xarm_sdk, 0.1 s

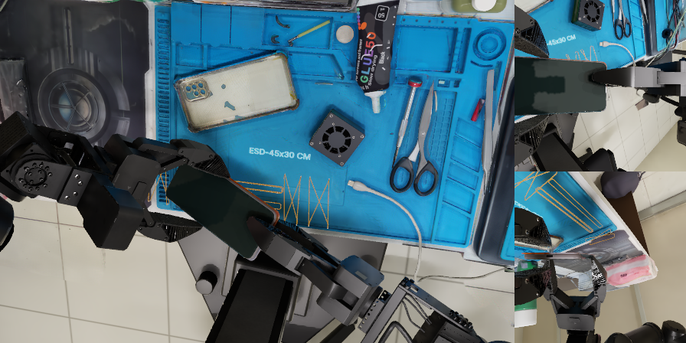R 255 -25 118, 24 91 -34, 25 28 93, 27. L 260 44 96, -34 -64 -68, -93 32 17, 74. Camera 537 -91 702, -34 13 -93, 16 -97 -19
right.set_servo_cartesian([255.1, -25.2, 118.4, 110.1, -9.4, 161.6])
right.set_gripper_position(249)
left.set_servo_cartesian([260.3, 44.4, 96.1, 166.0, -45.2, -98.7])
left.set_gripper_position(676)

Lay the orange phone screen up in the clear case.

right.set_servo_cartesian([245.3, -60.7, 135.0, 110.3, -9.5, 161.6])
right.set_gripper_position(258)
left.set_servo_cartesian([260.3, 44.4, 96.1, 166.0, -45.1, -98.7])
left.set_gripper_position(535)
